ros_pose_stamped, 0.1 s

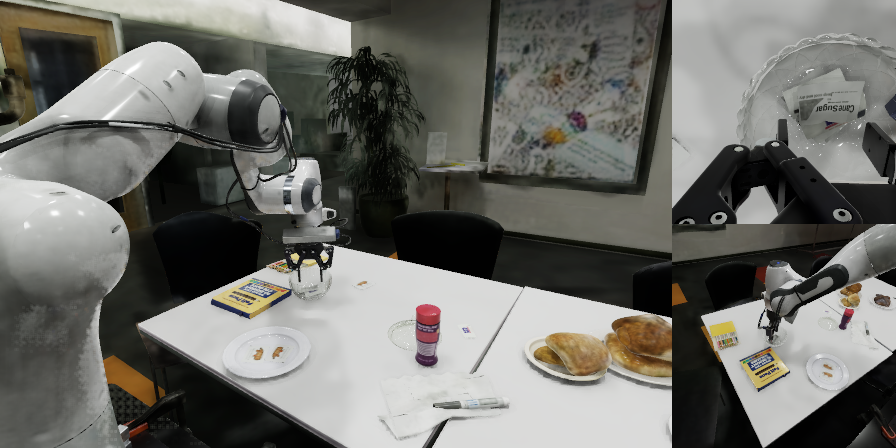R 705 208 47, 1 0 -100, -55 84 0, 60. Camera -108 -440 509, 79 54 -28, 56 -83 -3
pose: {position: {x: 0.7052, y: 0.2085, z: 0.0474}, orientation: {x: -0.286, y: 0.958, z: 0.000, w: 0.007}}
gripper: {position: 0.0597}

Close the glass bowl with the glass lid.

pose: {position: {x: 0.6925, y: 0.1666, z: 0.1038}, orientation: {x: -0.288, y: 0.958, z: 0.001, w: 0.001}}
gripper: {position: 0.0569}
